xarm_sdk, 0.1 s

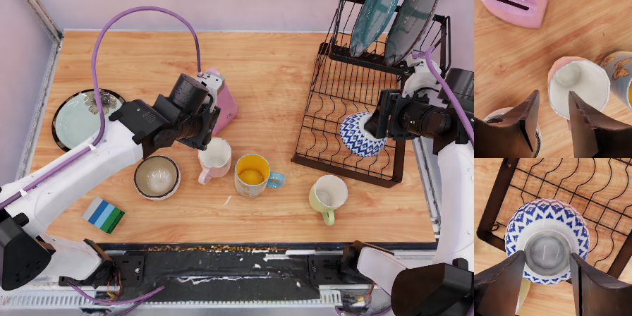R 304 -346 207, 65 20 -73, 14 -98 -14, 45. L 298 56 160, 50 -32 -81, -46 -89 6, 30. Camera -28 -12 819, 37 -2 -93, -1 -100 2
right.set_servo_cartesian([303.7, -345.8, 207.0, -169.2, -41.7, 1.2])
right.set_gripper_position(448)
left.set_servo_cartesian([297.8, 56.2, 160.3, 175.5, -36.1, -24.7])
left.set_gripper_position(301)

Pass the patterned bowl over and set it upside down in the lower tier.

right.set_servo_cartesian([297.7, -394.7, 172.4, -180.1, -34.5, 14.4])
right.set_gripper_position(0)
left.set_servo_cartesian([297.8, 60.1, 150.5, 179.7, -34.9, -28.6])
left.set_gripper_position(298)
